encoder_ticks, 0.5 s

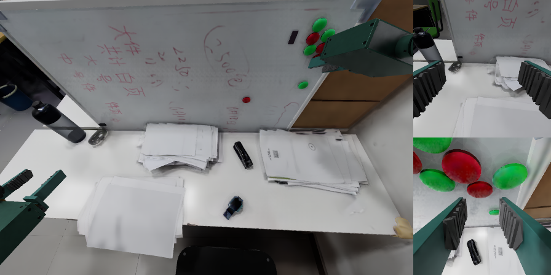R joints -58 82 92 -96 10 80 23, 658 -217 366, 71 23 -67, 1 -95 -31, 36. L joints 117 99 -91 -120 26 27 -24, 354 466 285, 92 0 -39, 1 -100 3, 80. Camera 257 55 634, 53 7 -85, 5 -100 -4
1385,2984,3093,951,2163,2960,2307,36,3378,3171,1011,681,2345,2359,1779,80

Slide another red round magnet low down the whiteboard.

1389,2987,3092,959,2163,2959,2307,36,3378,3171,1011,681,2345,2359,1779,80
